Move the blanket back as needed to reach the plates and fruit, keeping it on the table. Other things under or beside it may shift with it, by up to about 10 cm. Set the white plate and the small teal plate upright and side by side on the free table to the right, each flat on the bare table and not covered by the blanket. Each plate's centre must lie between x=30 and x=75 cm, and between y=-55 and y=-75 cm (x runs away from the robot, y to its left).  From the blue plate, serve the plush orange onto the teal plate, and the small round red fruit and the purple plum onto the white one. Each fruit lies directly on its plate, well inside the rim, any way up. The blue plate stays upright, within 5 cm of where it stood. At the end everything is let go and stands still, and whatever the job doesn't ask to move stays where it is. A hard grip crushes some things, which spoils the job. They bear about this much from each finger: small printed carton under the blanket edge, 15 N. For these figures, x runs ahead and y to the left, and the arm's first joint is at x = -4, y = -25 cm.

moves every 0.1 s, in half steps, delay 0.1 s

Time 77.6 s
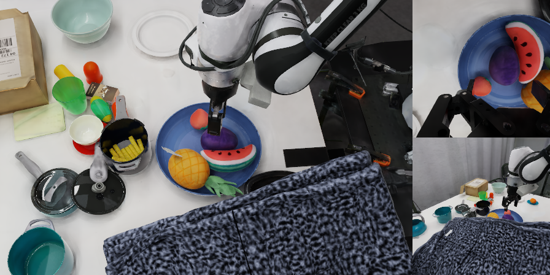C559 R505712384500600500482500402088e601580398

R504570482500516500500
R499580482500514503500
R497580485500510503500
R493574489499508504500
R491564493499504504500
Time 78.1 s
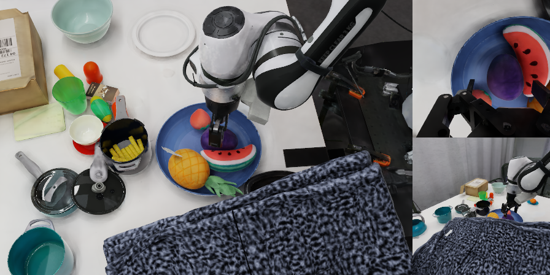C559 R507724382502600500475501403088e596584397

R491558495
R490542497
R491532498
R493524499502502504460
R494524498503502502460
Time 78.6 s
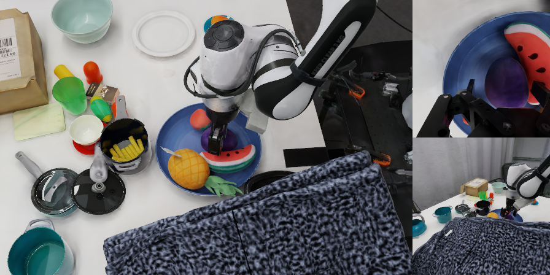C559 R506729381501600499475500403086e592586397

R496526499502502501460
R503528500503502500460
R501526498502502501460
R498518499502502501460
R498514499502502501460
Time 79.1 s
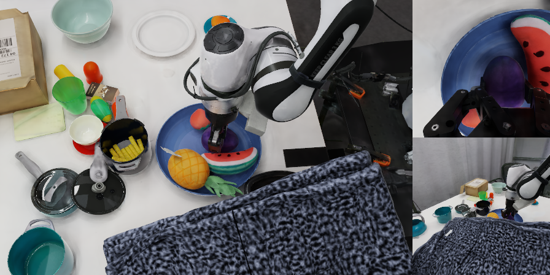C559 R506731381501600500475500403056e591587397

R497512500502502501460
R497512500
R497512500
R497512500
R497512500
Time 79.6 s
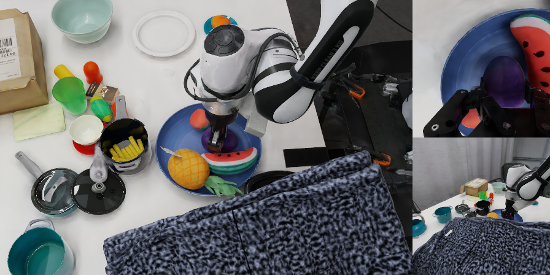C559 R506731381500600500474501403056e591586396

R497488500
R497466500
R495440506
R496414512
R497398520
R497390526
R503412522
R505436517
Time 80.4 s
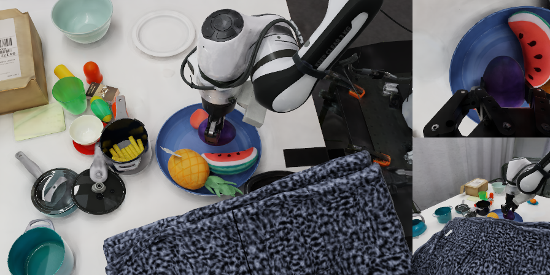C559 R504720383499600502473501404056e595584397

R507460511
R509472507
R509476507
R509476507
R506476505
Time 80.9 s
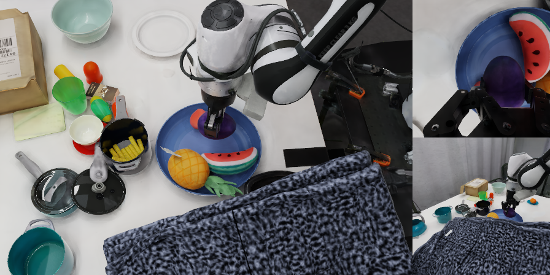C559 R504717384500600502473502404056e598582397

R504480501
R505486497
R505496494
R504502495
R504506495
